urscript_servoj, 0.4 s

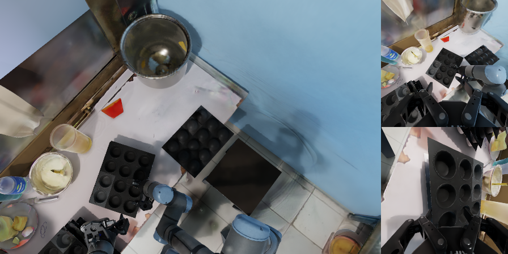R joints -39 -115 -115 -8 95 -98, 499 228 91, 27 47 -84, 41 73 55, 87. L joints -44 -53 -111 -85 70 42, 374 291 421, 47 1 -88, 2 -100 0, 88. Camera 419 -29 1478, 22 -5 -98, -22 -97 0
servoj([-0.6754, -2.0077, -2.0023, -0.1318, 1.6551, -1.7063]) # right
rq_move(2) # right
servoj([-0.7611, -0.9317, -1.9373, -1.4819, 1.2302, 0.7278]) # left
rq_move(0) # left

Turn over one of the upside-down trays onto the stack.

servoj([-0.6642, -2.0232, -1.9221, -0.2666, 1.6382, -1.7036]) # right
